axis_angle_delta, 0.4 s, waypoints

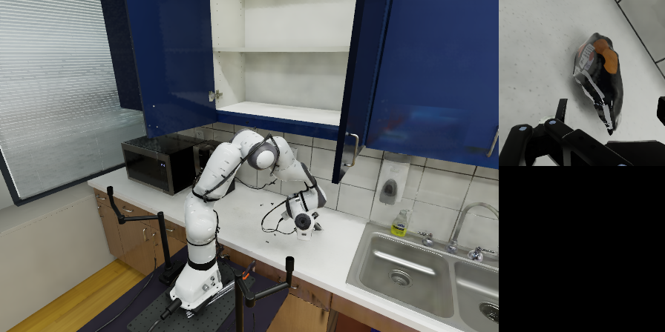R 563 -249 284, 80 19 -57, 56 -55 62, 87. Camera -631 -622 1138, 78 49 -39, 53 -85 0

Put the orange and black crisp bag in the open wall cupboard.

position: 6.3 0.9 -5.2; rotation: 0.01 0.09 1.00 1.1; gripper: 8.7
